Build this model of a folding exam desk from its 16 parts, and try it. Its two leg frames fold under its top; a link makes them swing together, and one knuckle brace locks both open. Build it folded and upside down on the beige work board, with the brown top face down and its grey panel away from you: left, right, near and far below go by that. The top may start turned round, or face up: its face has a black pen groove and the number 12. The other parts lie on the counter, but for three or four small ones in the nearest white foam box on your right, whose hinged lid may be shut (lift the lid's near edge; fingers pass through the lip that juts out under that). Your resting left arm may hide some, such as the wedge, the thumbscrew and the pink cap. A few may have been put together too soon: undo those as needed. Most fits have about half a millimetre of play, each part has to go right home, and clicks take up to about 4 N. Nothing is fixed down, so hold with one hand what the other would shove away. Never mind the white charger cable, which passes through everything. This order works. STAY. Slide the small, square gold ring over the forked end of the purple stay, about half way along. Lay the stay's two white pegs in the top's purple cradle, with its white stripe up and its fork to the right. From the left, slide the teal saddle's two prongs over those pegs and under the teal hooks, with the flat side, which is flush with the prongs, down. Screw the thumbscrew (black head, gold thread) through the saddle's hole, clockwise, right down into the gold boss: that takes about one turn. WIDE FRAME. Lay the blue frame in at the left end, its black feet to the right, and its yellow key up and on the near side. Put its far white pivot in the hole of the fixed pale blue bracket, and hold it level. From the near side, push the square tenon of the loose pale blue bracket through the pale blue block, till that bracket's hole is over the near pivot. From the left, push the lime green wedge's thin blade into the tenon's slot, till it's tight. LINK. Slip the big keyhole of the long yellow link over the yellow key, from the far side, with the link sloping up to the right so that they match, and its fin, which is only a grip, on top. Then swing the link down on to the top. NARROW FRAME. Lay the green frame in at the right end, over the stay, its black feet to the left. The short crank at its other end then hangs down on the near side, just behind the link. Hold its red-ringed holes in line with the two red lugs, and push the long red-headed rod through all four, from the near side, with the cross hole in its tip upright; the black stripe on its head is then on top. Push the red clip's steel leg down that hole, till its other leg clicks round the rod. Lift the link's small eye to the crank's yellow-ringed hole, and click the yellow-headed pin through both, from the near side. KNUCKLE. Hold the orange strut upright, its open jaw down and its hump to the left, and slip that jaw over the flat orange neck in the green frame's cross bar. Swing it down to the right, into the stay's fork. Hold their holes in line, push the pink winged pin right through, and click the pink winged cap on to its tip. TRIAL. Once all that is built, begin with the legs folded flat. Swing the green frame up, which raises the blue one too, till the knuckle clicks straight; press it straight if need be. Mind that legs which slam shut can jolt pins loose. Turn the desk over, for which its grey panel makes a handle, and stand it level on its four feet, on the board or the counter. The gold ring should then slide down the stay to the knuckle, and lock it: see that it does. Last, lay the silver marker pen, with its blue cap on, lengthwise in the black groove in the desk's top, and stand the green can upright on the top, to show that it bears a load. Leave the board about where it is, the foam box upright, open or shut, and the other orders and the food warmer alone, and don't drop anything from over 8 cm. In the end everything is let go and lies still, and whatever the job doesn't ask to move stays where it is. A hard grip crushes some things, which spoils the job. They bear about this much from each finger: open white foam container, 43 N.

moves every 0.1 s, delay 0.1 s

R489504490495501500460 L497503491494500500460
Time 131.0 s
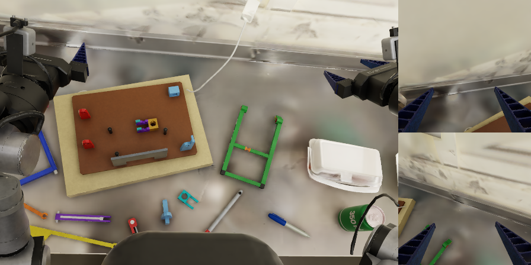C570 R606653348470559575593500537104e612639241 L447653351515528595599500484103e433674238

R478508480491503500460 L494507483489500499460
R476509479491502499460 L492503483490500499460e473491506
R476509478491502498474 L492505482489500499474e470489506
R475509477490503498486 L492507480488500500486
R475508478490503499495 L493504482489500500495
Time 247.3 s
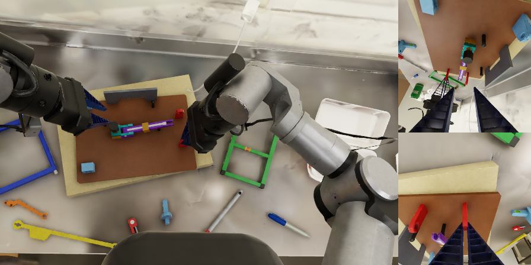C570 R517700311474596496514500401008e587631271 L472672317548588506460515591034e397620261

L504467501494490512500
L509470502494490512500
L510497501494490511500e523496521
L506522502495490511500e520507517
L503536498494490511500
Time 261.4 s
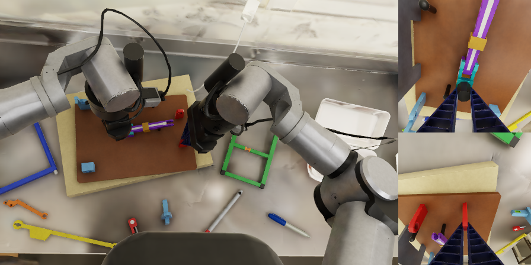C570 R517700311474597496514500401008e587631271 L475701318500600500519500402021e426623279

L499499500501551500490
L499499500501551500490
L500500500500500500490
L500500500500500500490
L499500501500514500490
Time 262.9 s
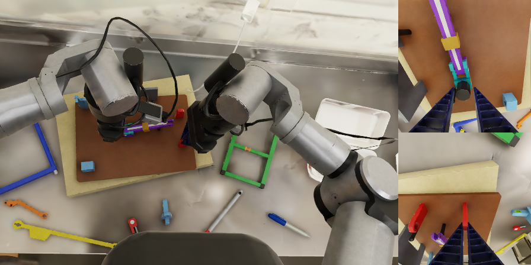C570 R517700311474596496514500401008e587631271 L474701318501600500524500403034e426622279

L498501500499448500500
L498501499499449500500
L498500499499449500500
L499500499499449500500
L499501499499471500500
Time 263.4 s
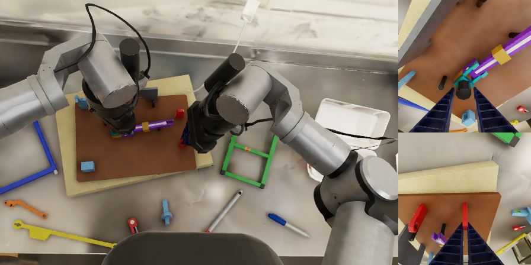C570 R517700311474596496514500401008e587631271 L474700318501600500590499457034e426624279

L499501499500494500500
hold
hold
L497501500
L497501500
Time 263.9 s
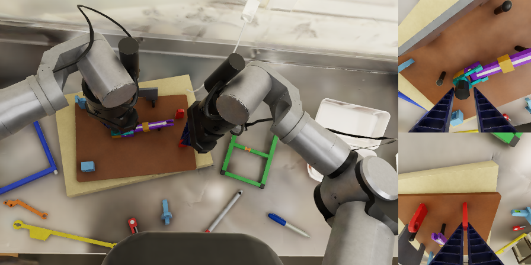C570 R517700311474596496514500401008e587631271 L474701318501600500592499462034e426625279

hold
hold
hold
L500500500500500500465
L500500500500500500465
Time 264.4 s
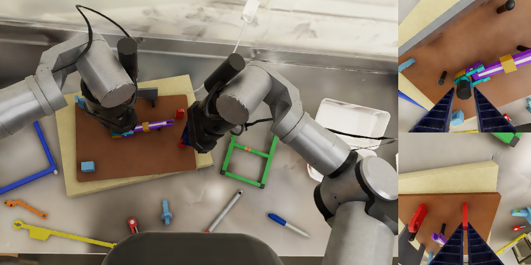C570 R517700311474596496514500401008e587631271 L474701318501600500592499462022e426625279

L500500500500500501478
L500500500500500501478
L500500500500500500478
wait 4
L500500500500505500490
L500501501500510500490
L500500500500500500490
L500500500500500500490
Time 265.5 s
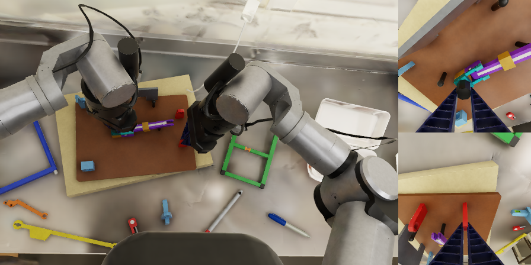C570 R517700311474596496514500401008e587631271 L474701318501600500590499457022e426624279

L500500500500503500490
hold
hold
hold
L500500500500500500514
L500499500500500500514
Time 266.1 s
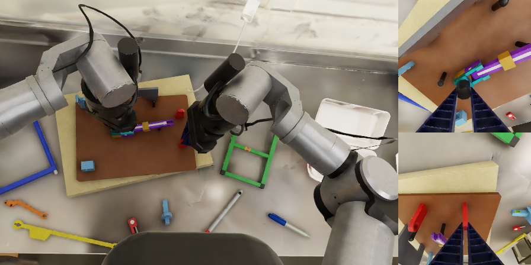C570 R517700311474596496514500401008e587631271 L474701318501600500589499455023e426624279

L500500500500500500512
L500500499
L499486499
L499471499500498500500
L497475502500490499500
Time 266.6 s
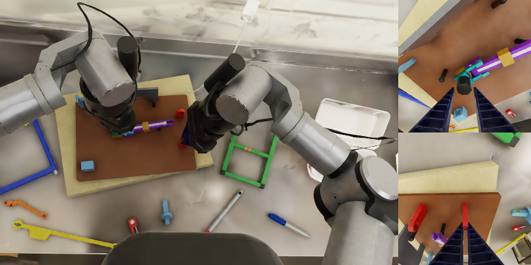C570 R517700311474596496514500401008e587631271 L473694318501600500591499458035e425622279

L494489500499483499500
L490497498498480500500
L491498499499481499500e491492498
L491498499499481499500e490491497
L489497499499481500500
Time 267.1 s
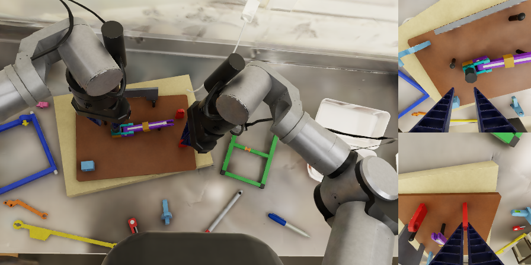C570 R517700311474596496514500401008e587631271 L468692318502600498600498493035e421619278

L491498498498481500500
L491498499498481500500
L491498499498481500500
L490497499498481500500
L491498498498481500500
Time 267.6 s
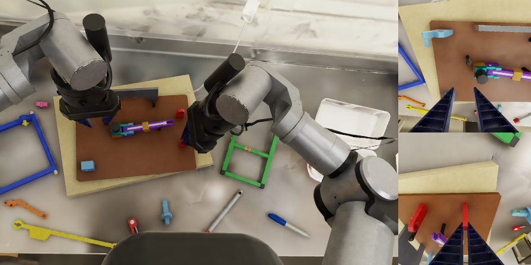C570 R517700311474596496514500401008e587631271 L464691317502600496597499524035e417618277

L491498499499480500500
L491498498499480500500e491493496
L491497498498481500500e492492496
L490498499498482501500
L491498499498481501500
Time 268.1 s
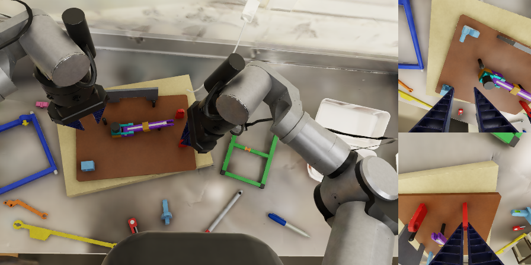C570 R517700311474596496514500401008e587631271 L459690316504600494582501557035e413616275

L490499498498480500500
L490499499498481500500
L491499499498481501500
L492499499498481501500
L491500498498481501500
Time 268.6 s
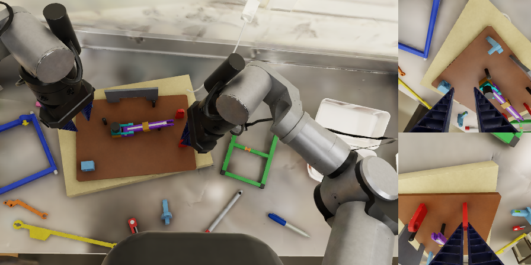C570 R517700311474596496514500401008e587631271 L454689316504600492556504583035e410615273

L491501498498481501500
L491501499498481500500
L491501499498481500500
L491502499498480501500
L491502499498480501500
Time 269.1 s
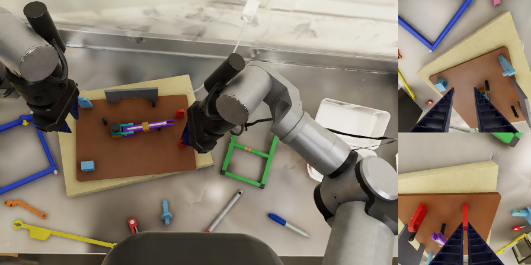C570 R517700311474596496514500401008e587631271 L449690315506599490523509597035e406615271

L492503498498481501500
L492503498498481501500
L492504498497481501500
L492504499497481502500
L492505499497481502500
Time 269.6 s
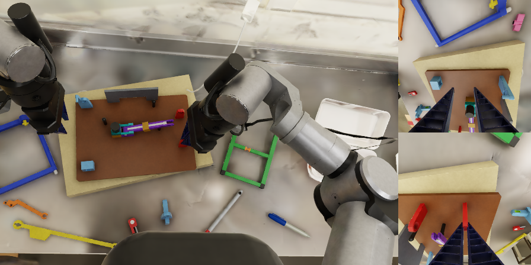C570 R517700311474596496514500401008e587631271 L445692315507599488487513598035e403615269

L491506499498481502500
L491506498498481502500
L492506498497481502500
L493507498497481502500
L493507499497481502500
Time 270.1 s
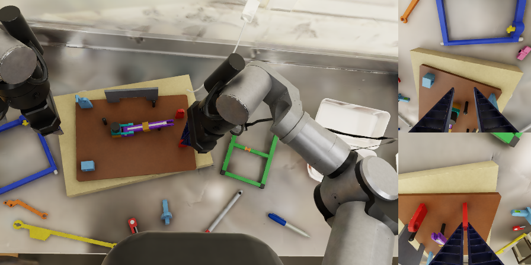C570 R517700311474596496514500401008e587631271 L441695314507599486450516585035e402616267

L493507498497481502500
L493507499497481502500
L492508498497481502500
L493508499497481502500
L493508498497481503500
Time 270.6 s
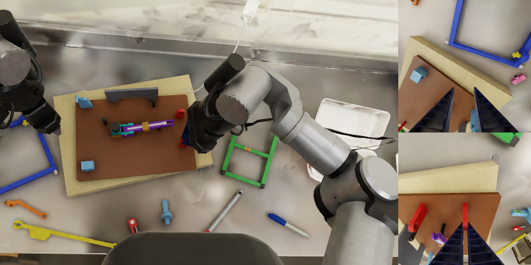C570 R517700311474596496514500401008e587631271 L437698314509598484423517561035e401617266

L494507499497481503500
L493508499497481502500
L493508499497481502500
L493508498496481503500
L494507498497481503500
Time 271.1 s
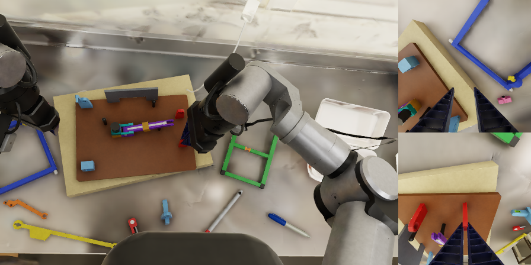C570 R517700311474596496514500401008e587631271 L434701314509598482407515533035e401618266

L495508498497481503500
L494508498496482503500e501509499
L493508499496481503500e502510500
L495508499497481502500
L494507499497481503500
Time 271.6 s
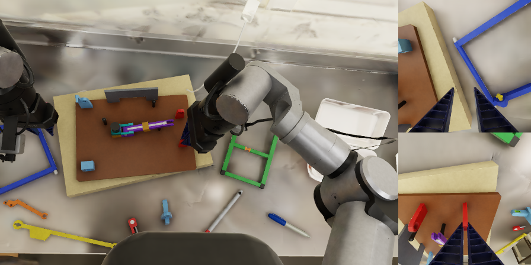C570 R517700311474596496514500401008e587631271 L431705313511597479401510497035e401621266

L495507499497481503500
L495508499497483503500
L495508499497485503500
L497506499497488502500
L497505499497489502500
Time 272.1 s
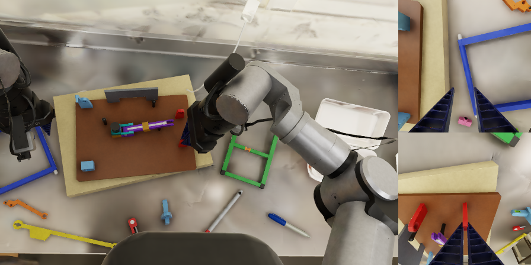C570 R517700311474596496514500401008e587631271 L428709313512597478406503466035e402622266

L496506498497487503500
L497505499498488502500
L499503499499494501500
hold
hold
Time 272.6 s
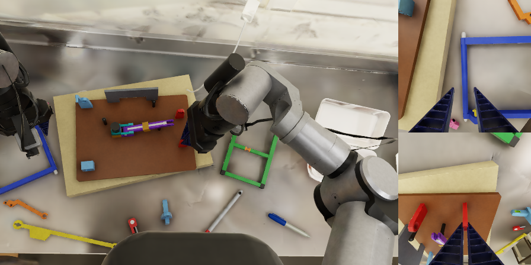C570 R517700311474596496514500401008e587631271 L426710313512597477411500454035e402623266

hold
L501508499499500500490
L501513498499500500490
L500514497500500500494
L499509499
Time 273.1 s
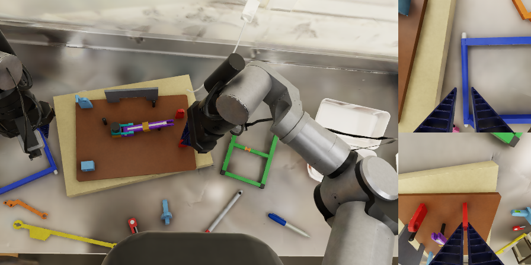C570 R517700311474596496514500401008e587631271 L427714312512597477411500454026e403625266

L500507498
L501507499
L501508498
L501508498
L500505498
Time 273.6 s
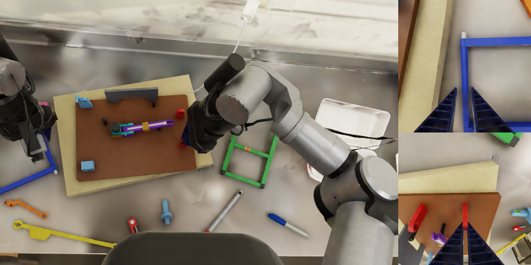C570 R517700311474596496514500401008e587631271 L427717311512597477411500454026e403627266

L500504499
L500504499
L500503499
hold
hold
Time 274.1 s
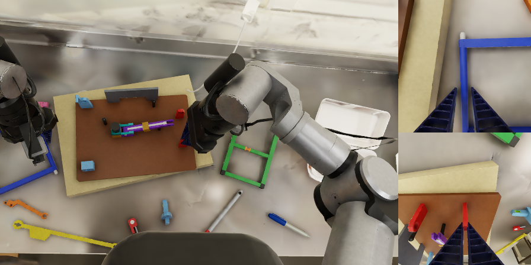C570 R517700311474596496514500401008e587631271 L427719311512597477411500454026e403627266

hold
L500500500500500500474
L500500500500500500474
L500500500500500500487
L500500500500500500489
L500500500500500500488
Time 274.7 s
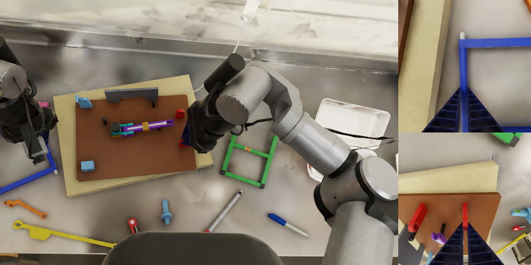C570 R517700311474596496514500401008e587631271 L427719311512597477411500454011e403626266

L500500500500500500488
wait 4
L500485500
L500470500500502500490
L500471503503510498490
L501481503505516497490
L500486501505518497490
L500487501505518497490
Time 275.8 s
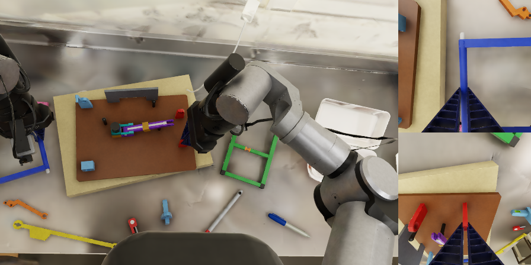C570 R517700311474596496514500401008e587631271 L427708311511597479404505473011e399621264

L500487501505518497490
L500487501506519497490
L500486501506519497490
L500487500505518498490
L500487501505518498490
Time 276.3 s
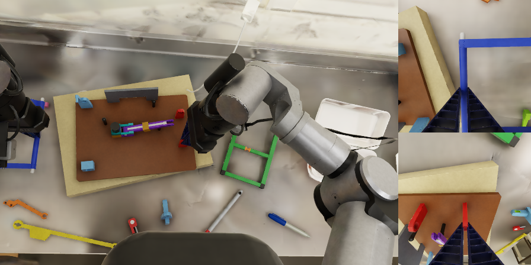C570 R517700311474596496514500401008e587631271 L427702311509598485401511512012e395618260

L500487501505519498490
L500486501505518498490
L500487501505518498490e495499494
L500487502505519499490e496499495
L501487501504518499490
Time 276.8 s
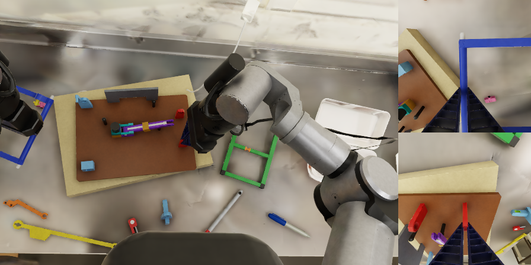C570 R517700311474596496514500401008e587631271 L427696311508599490412512547012e393615258

L501486501504518499490
L501485501505519499490
L502486501505519500490
L503487502505518500490
L504487502505519500490
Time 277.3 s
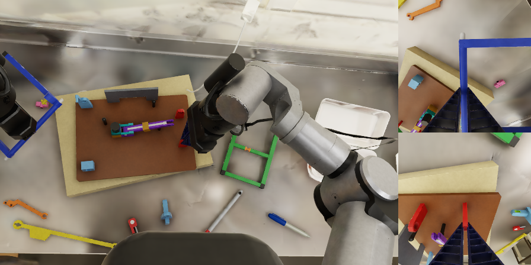C570 R517700311474596496514500401008e587631271 L428690311506600495434508575012e391613256

L504486502505519500490
L506487502504519500490
L506488502504519500490
L508489502505519501490
L509490502505519501490
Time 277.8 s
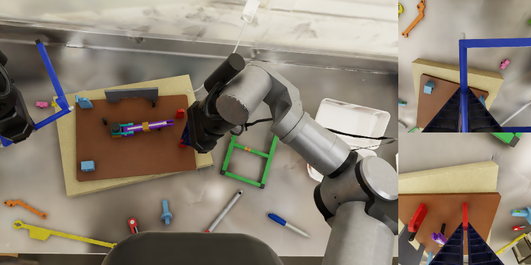C570 R517700311474596496514500401008e587631271 L431686311505600499461502592012e391611256

L510491501504519501490
L509492501504518501490
L511493502504519501490e502505502
L512493502504519502490e502506503
L514495501504519501490
